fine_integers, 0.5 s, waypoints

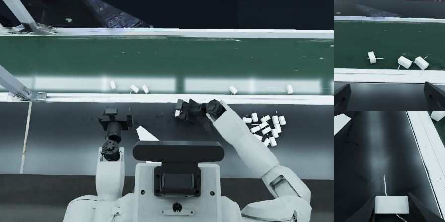R 465 -6 24, 10 75 -65, 99 -13 0, 38. L 443 254 129, 93 2 -36, 3 -100 2, 90. Camera 43 16 1327, 31 2 -95, 3 -100 -1
46507,-571,2352,-18420,-16093,-8438,3807,44334,25351,12904,-25839,-574,-17810,8959

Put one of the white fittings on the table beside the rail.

46515,-376,2278,-18360,-16058,-8511,0,44337,25153,12804,-25839,-574,-17810,8947
